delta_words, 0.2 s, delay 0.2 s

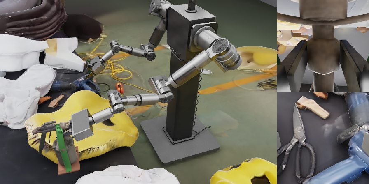R -388 1086 1811, -77 59 -23, -29 0 96, 78. L -367 912 987, -92 33 -22, 23 1 -97, 26. Camera 1597, 0 56 83, 100 0 0

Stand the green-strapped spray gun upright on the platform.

R right 0 open 1 L left 17 down 66 near 26 tipnear 1 ccw 4 tipleft 2 close 26
